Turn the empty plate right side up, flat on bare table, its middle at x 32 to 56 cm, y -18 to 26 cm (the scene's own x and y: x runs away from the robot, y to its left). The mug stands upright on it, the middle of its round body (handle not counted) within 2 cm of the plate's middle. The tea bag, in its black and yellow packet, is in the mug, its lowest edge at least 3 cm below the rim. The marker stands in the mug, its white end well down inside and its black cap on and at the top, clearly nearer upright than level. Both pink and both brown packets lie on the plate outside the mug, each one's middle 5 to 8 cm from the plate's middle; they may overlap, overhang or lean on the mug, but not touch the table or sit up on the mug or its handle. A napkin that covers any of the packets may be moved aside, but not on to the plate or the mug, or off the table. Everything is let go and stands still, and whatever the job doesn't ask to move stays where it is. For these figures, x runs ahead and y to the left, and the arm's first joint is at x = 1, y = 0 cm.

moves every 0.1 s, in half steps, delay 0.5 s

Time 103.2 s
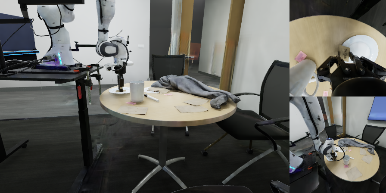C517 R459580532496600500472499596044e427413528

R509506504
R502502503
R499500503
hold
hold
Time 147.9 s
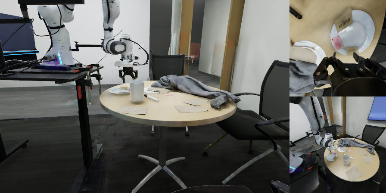C517 R472574561503600509405500530073e429411536

R582514465497542507495
R585516465497544507495
R581516467499542506500
R585514465499542506500
R586516464499544506500
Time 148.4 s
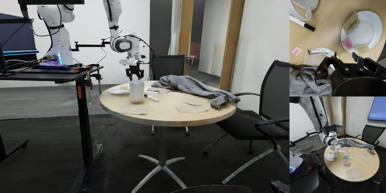C517 R487571552503600506415500553068e428412532

R582516465498542508500
R585516463498542508495
R588516463497544507495
R585516465497542507500
R586518464497542507500
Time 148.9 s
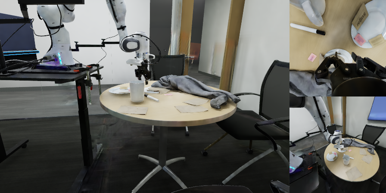C517 R500571546503600504428500570062e430416531

R590518462497544507500
R586520460494542506500
R587526459494542506500
R586530460494542506500
R575532465494536506500
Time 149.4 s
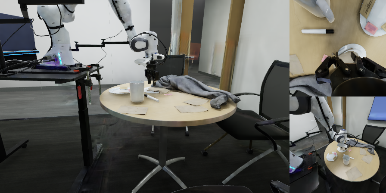C517 R516571539502600503449498586057e434424531

R565536468494532506494
R556538472494528506494
R546536476496524505500
R538532478496520505500
R529530482496518505500
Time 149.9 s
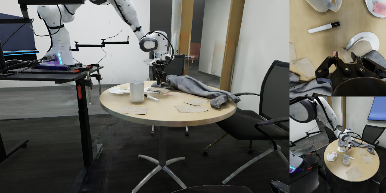C517 R531572532501600502470498595057e437434532

R523528483495516503500
R519528485495514503500
R518528487496512505500
R511524488496510505500
R508524490496510505500
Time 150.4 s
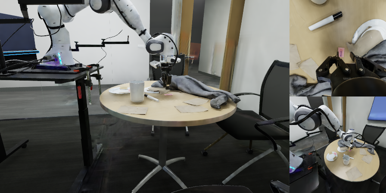C517 R538575529500600502481498598051e439444533

R504526491495508503500
R499522491496508505500
R497518492496506505500
R499514491496506505500
R497510492496506505500
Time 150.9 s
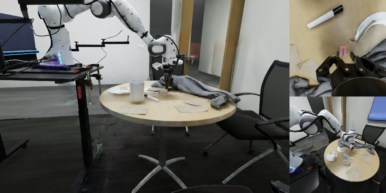C517 R541578528501600502485498599051e440450534

R497508492496506505500
R496510493496506505500
R497508495495506503500
R498508497
R499504498
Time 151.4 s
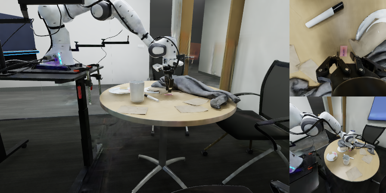C517 R542580528501600502486498599051e440453534

hold
R500498496
R500498496
hold
hold
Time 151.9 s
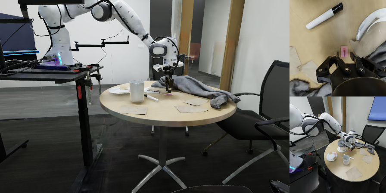C517 R542581527499600500488500599051e440454535

hold
hold
R498506501500496500500
R498512501
R498514501502494499500
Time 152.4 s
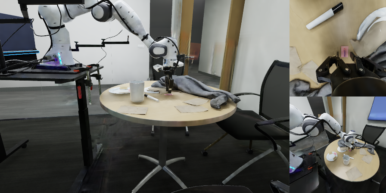C517 R542581527499600499489500599051e440455535

R499518503501492497500
R502520503501490497500
R507520503500490496500
R508520502500492496500
R511520502500492496500
R513520501501494494500
R513518501500494496500
R511518502500494496500
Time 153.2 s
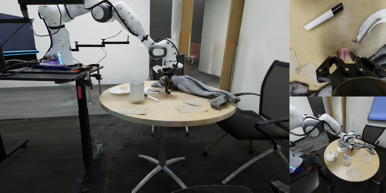C517 R540583527498600500488500599051e440456535

R511518502500494496500
R509520504500494496500
R507524503500494496500
R500500500500500500500
R500500500
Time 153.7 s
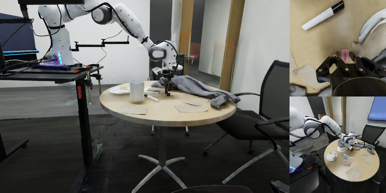C517 R540586527498600500487500599051e440459536

hold
hold
R500500500500500500460
R500500500500500500460
R498502501500500500460
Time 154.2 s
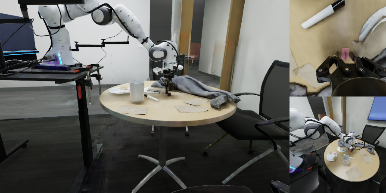C517 R541586527499600500487500599051e440460536

R497504502500500500461
R495506503500500500468
R495506503500500500468
R495506503500500500468
R495506503
R495506503
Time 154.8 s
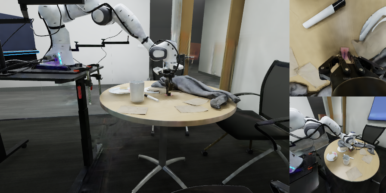C517 R542585527499600499488501599031e440459536

R495506503
R495506503
R495504503
R495504503
R495504503
R495504503
R495504503
R495504503
R495504503
R495504503
R495500503
R495494503
R493480504500504500490
R492464505500506500490
R475448506500512500490
R464432506500516500490
R439426505500524500490
R418424505500530500490
R419434499500526500490
R406444501500528500490
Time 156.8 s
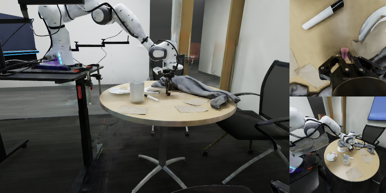C517 R541585527499600499490501599031e440457536

R398454503500530500490
R390460506500532500490
R412462504500524500490
R412462504500526500490
R412460506499528498490
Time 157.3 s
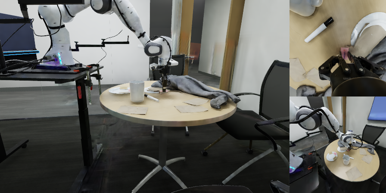C517 R533579530499600499504501600031e439443535

R403462507499532498490
R419464506499526498490
R416464506499528498490
R414462507498530497490
R407464507498532497490
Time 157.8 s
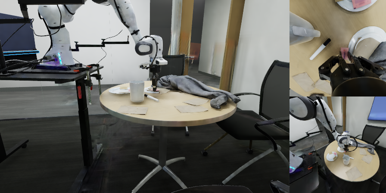C517 R517578532498600500520500598031e437430535

R422464504498526497490
R421464505498528497490
R418464505498530497490
R411464505498532497490
R427466504498526497490
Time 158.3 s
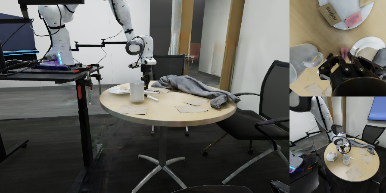C517 R499577534497600501539500592031e434421538

R425466505498528497490
R422466504498530497490
R413466505498532497490
R429466505498526497490
R427468504498526497490
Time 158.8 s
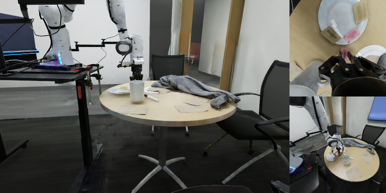C517 R485577536497600501552501585031e431415540

R427468504498530497490
R418470505498532497490
R437470505498526497490
R438476506500524496490
R445480507498524494490
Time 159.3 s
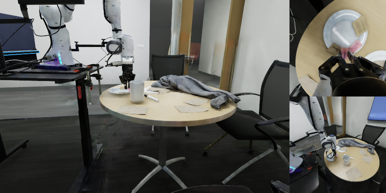C517 R470577539497600501566501575031e429411543

R448484507498524494490
R464484504500518496490
R474490500500516496490
R482494497500514496490
R486498497500514496490
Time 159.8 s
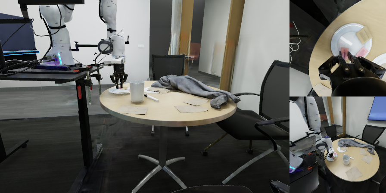C517 R455577540497600501577502564031e428408543

R486502497500512496490
R495502496500508496490
R501504494500506496490
R506508494500506496490
R508510495500506496490
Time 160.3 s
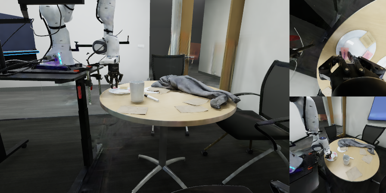C517 R446577542497600501583502556031e428409544

R510508494500506496490
R513508494500504496490
R517508494
R519504493
R522502493
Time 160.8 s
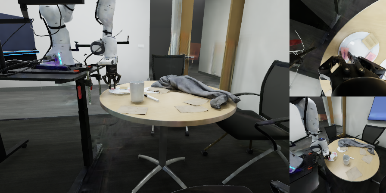C517 R443579542497600501585502553031e429410543

R521500492
R522498493
R521498492
R521498492
R517498494
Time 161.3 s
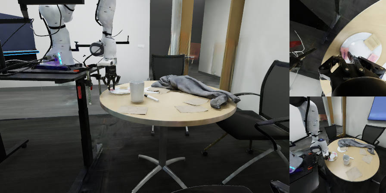C517 R442580542497600501585502553031e430412542

R511498495
R505500497
hold
hold
hold
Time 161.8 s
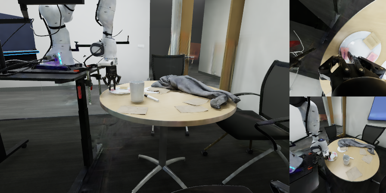C517 R444580542499600501586500551031e430413542

hold
hold
hold
R500500500500500500514
R500500500500500500513
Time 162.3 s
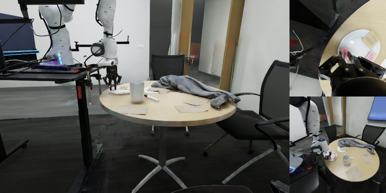C517 R444580541499600501586500552031e430413541

R500500500500500500513
R500500500500500500507
hold
hold
hold
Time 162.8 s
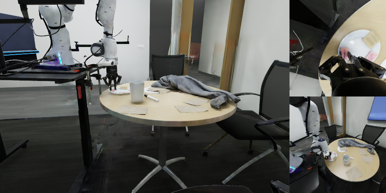C517 R444580541499600501586500552034e430413541

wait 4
R500494500
R500490500
R501478497
R504464495
R513442483
R516422473500502500500
R522400456
R527384442
R536374425501504502494
